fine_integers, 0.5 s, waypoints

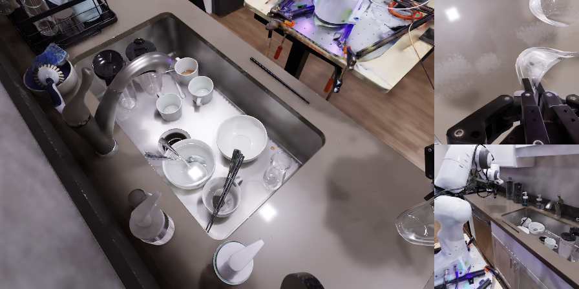R 555 516 134, 4 19 -98, 39 90 19, 7. Camera 903 339 536, -31 -34 -89, -74 67 0
55498,51559,13424,6230,30594,3097,668

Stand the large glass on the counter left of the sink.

57106,53459,10397,6670,30216,2664,0
